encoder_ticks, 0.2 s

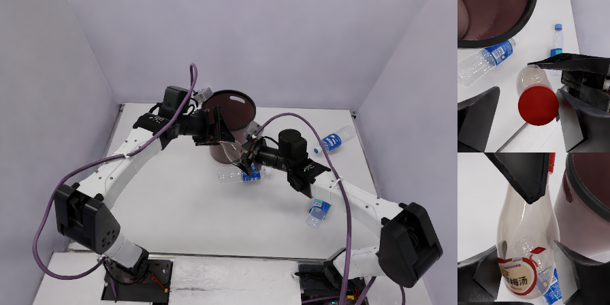R joints 35 81 53 12 -28 -16, 318 1 228, 43 86 -26, 90 -41 13, 57. L joints -22 90 85 -34 32 -31, 341 51 275, 41 -74 -53, -32 -66 68, 74. Camera -125 29 874, 57 0 -82, 3 -100 1
2443,2974,2655,2180,1735,1869,57,1794,3072,3013,1664,2410,1700,74

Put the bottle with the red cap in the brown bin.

2443,2974,2655,2180,1735,1869,38,1789,3056,3014,1680,2406,1685,72
